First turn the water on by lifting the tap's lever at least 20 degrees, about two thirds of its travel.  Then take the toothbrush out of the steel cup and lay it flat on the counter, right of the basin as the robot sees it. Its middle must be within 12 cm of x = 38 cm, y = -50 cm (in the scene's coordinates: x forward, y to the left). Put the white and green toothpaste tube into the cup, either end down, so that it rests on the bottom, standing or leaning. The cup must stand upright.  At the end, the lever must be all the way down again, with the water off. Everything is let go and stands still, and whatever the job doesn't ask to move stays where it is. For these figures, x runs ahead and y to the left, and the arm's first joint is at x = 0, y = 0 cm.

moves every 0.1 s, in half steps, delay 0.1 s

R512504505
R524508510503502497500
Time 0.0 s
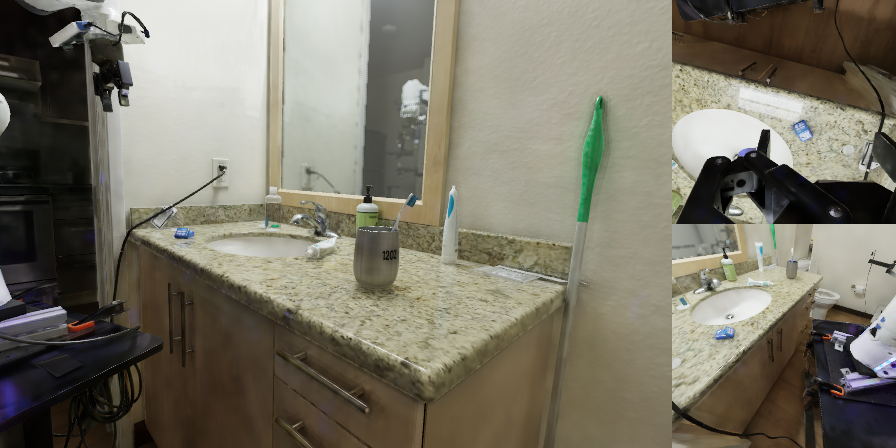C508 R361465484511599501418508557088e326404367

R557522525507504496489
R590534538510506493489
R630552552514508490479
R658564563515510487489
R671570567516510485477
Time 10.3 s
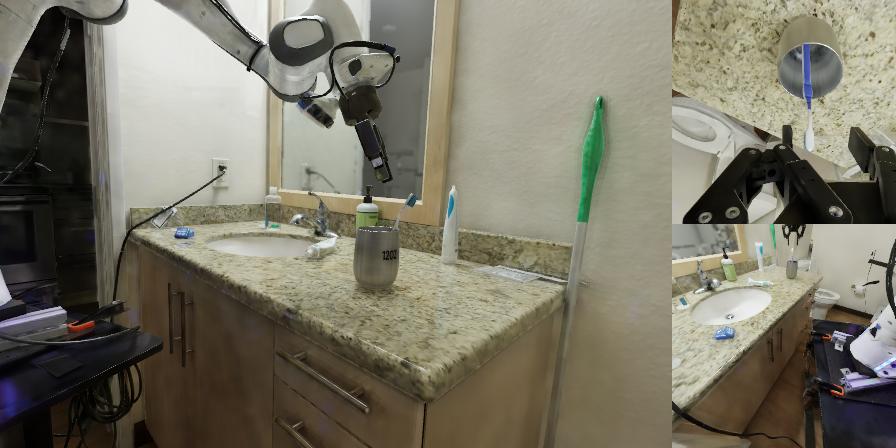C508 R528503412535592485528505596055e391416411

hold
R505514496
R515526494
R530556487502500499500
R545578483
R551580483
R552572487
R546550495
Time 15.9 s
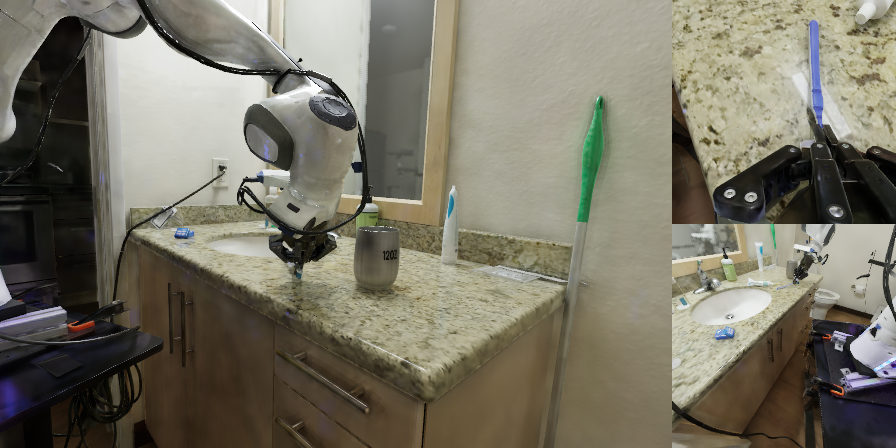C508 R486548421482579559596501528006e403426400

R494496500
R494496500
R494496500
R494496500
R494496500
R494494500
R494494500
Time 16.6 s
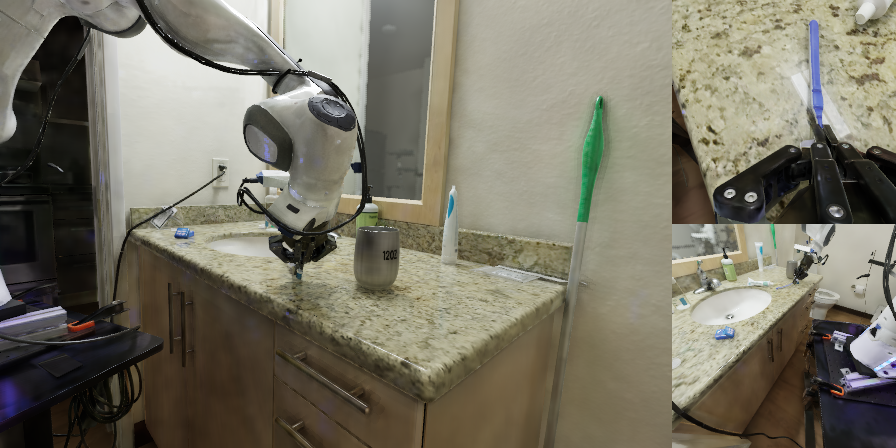C508 R486548421483579559596500528006e403425400

R494494500
R494494500
R496494501
R500496500
hold
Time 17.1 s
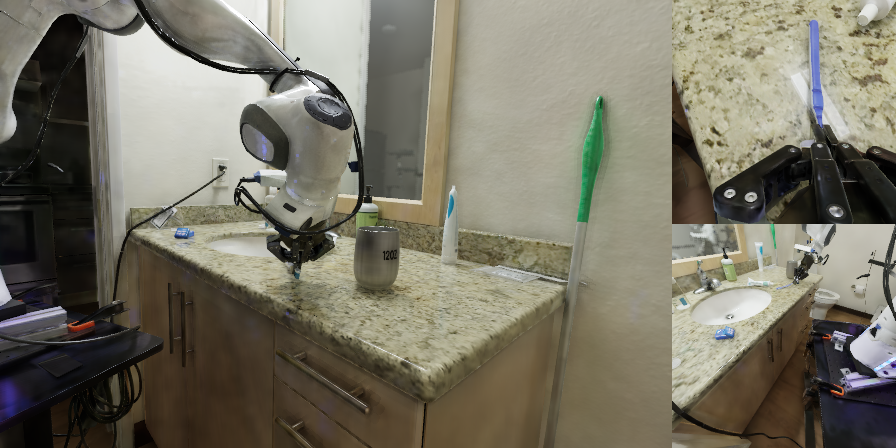C508 R485548421483579559596500528005e402425400

hold
hold
hold
R500500500501500502519
R500500500501500502519
R500500500501500502518
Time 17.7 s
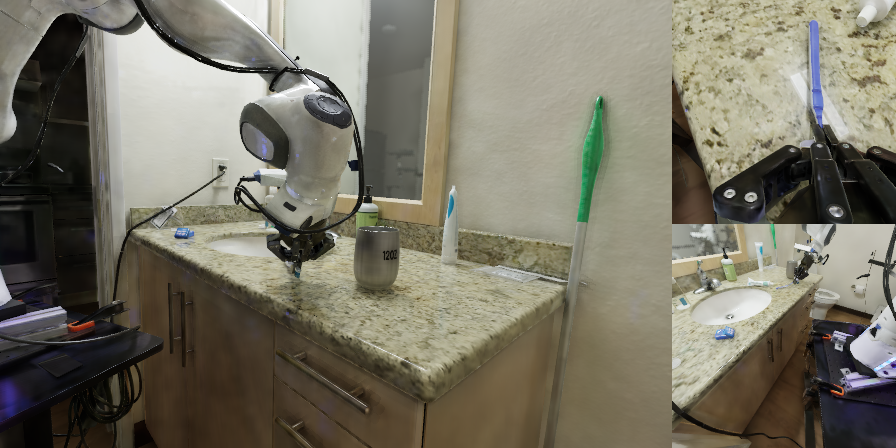C508 R485548421483579559596500528015e402425399

R500500500501500502509
hold
hold
hold
hold
hold
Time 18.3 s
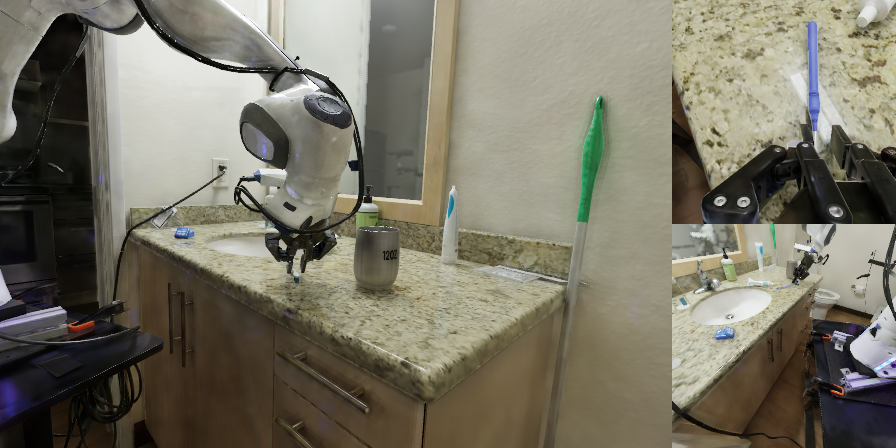C508 R485548421483579559596500528024e402425399

hold
hold
R503488495
R504476493
R508450500500506500506
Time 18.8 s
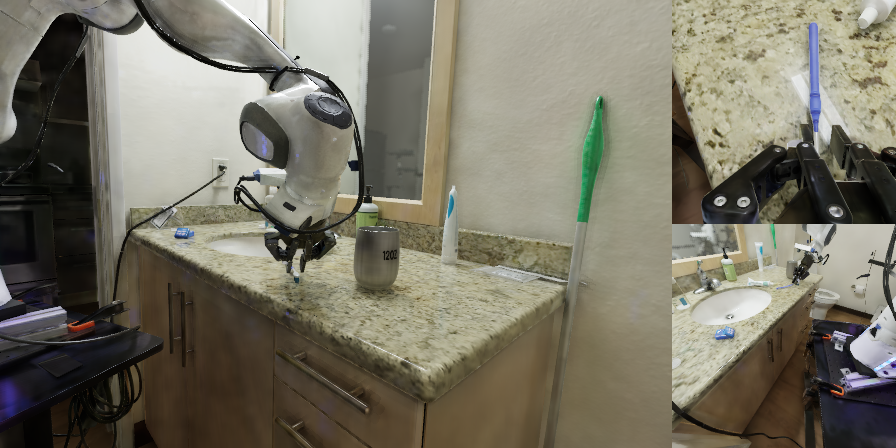C508 R485547421482578560596500528024e401424399

R509428508498512501506
R509428545500526500516
R508438579500538500511
R504462628502556499521
R501484662502570499512
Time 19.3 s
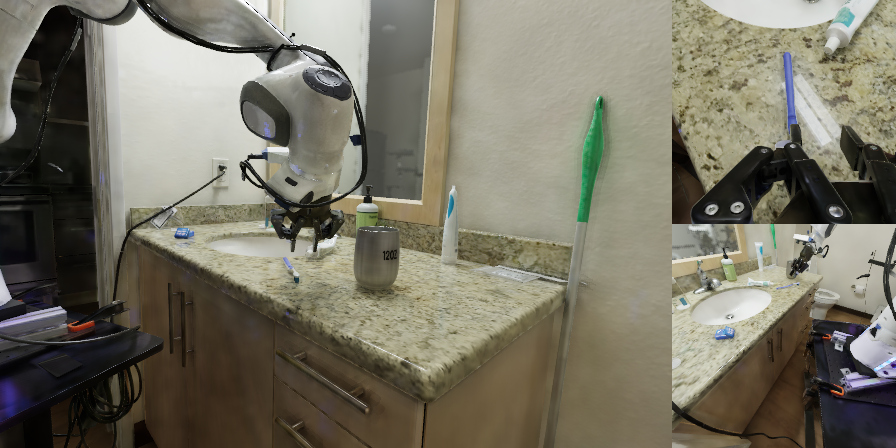C508 R490536429492577563599500513042e397420401

R493498662500570500523
R488500645498566501514
R485498598498550501513
R486496558498538501505
R489496518498526501500
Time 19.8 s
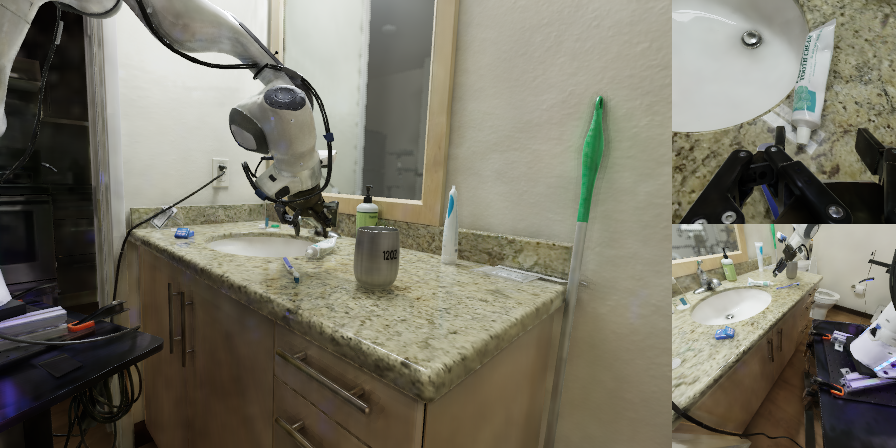C508 R491536458513576563598501478066e390415409

R492496494498518499500
R492496488499512498500
R490496488499508498500
R491496490498506499500
R491498490498506499500
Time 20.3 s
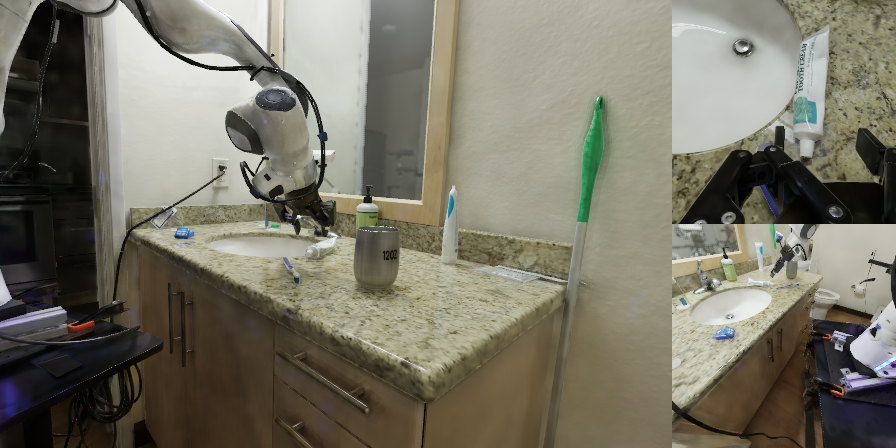C508 R491536458517576562596501473066e388414410

R491498492
R491498496
R494498500
hold
hold
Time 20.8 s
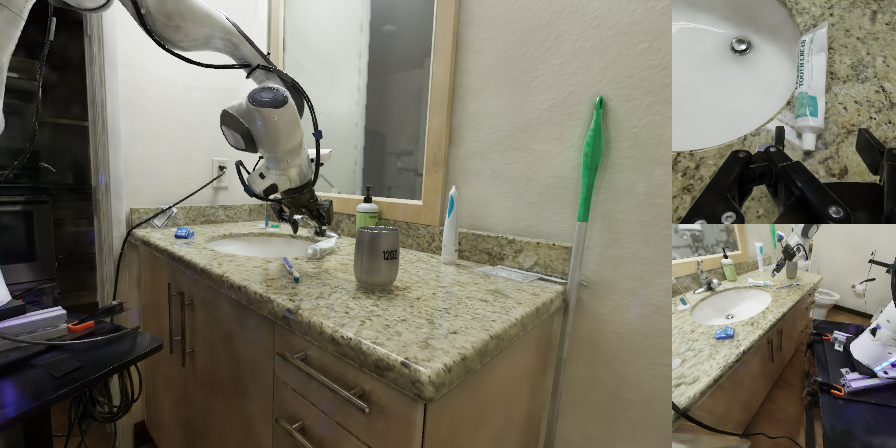C508 R490535457518577562596500471066e387413410

hold
R504502499
R504502499
R504502501
hold
R502502501
R502502501
hold
R506514513500502500500
R509524522500506500500
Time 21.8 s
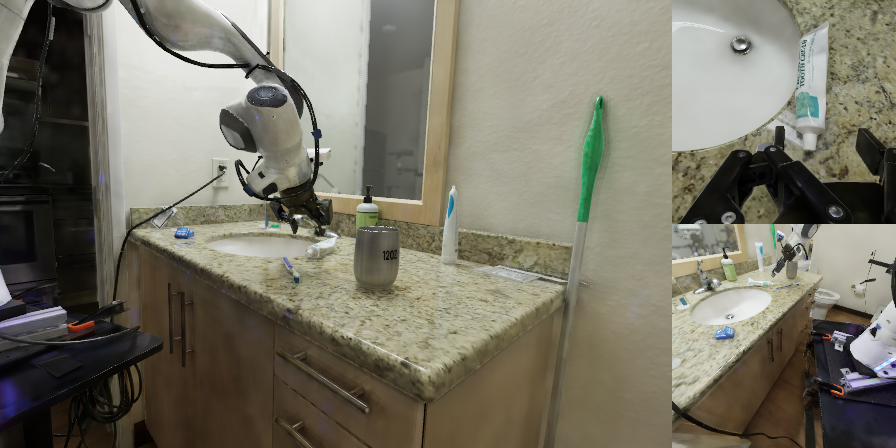C508 R490535457519577561596500471066e387414411

R515550546500508500500
R522574562500510500500
R527580563498506499500
R531576556
R530558537
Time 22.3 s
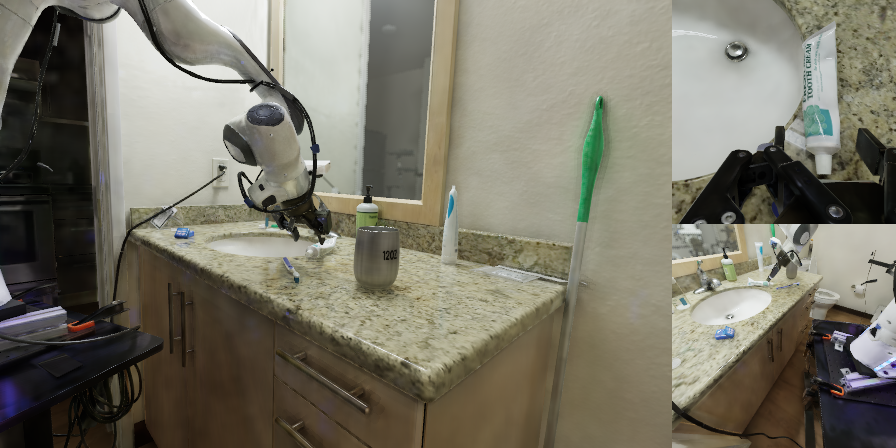C508 R490544466521577560594502465066e390417415

R530540525
R527522513
R521512508
R516506506
R514506504
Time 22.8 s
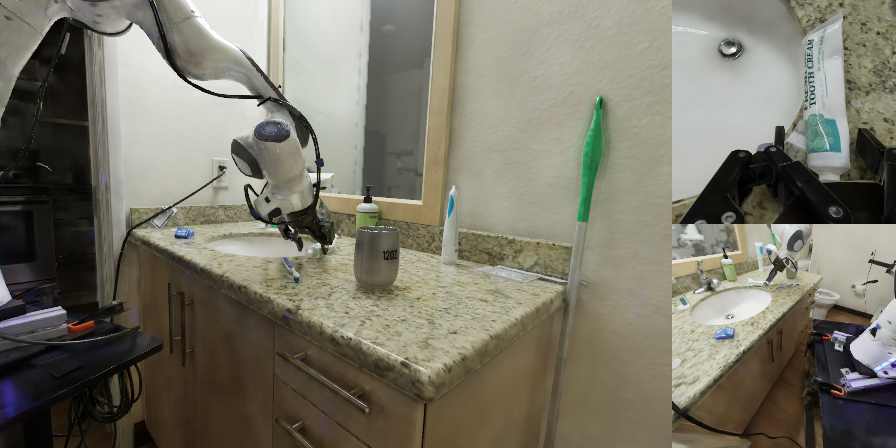C508 R492548469521577560594501465066e394421418

R514506504501500496460
R511506503501500498460
R509506504501498498460
R507506502501498498460
R506504500502500499460
